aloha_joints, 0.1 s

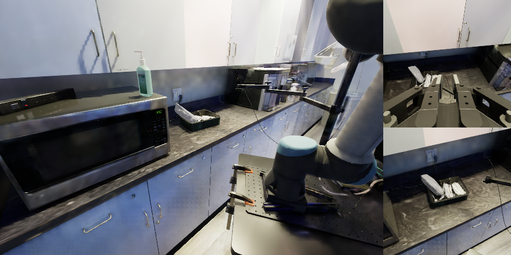R joints -97 -75 -56 -92 -227 -36, 350 -9 825, 61 61 -51, 72 -69 5, 16. Camera -595 225 519, 87 27 -41, 30 -95 0
[-1.695, -1.305, -0.984, -1.612, -3.966, -0.627, 0.19]

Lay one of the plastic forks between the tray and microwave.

[-1.361, -1.341, -1.096, -1.537, -4.142, -1.118, 0.19]
